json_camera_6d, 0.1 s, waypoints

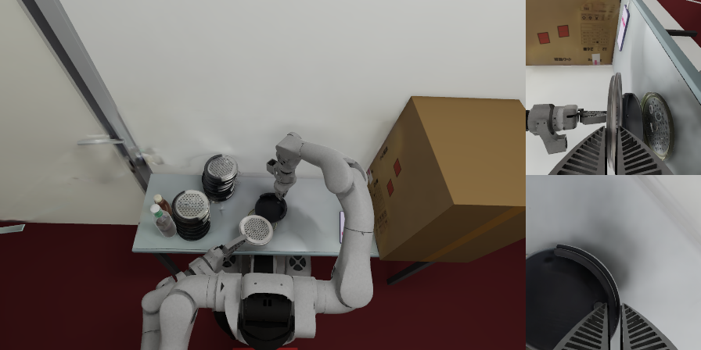R 87 100 1388, -3 53 85, 71 -59 39, 12. L -79 260 1213, 73 -45 52, -16 62 77, 10. Camera 1295, 3 -53 -85
{"right": {"position": [0.087, 0.100, 1.388], "rotation": [-0.702, -0.614, 0.360, 0.711, -0.587, 0.387], "gripper": 0.012}, "left": {"position": [-0.079, 0.260, 1.213], "rotation": [0.665, 0.645, -0.376, -0.163, 0.617, 0.770], "gripper": 0.010}}

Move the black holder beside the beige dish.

{"right": {"position": [0.098, 0.097, 1.390], "rotation": [-0.700, -0.619, 0.357, 0.714, -0.587, 0.383], "gripper": 0.000}, "left": {"position": [-0.079, 0.259, 1.212], "rotation": [0.669, 0.637, -0.384, -0.152, 0.622, 0.768], "gripper": 0.000}}
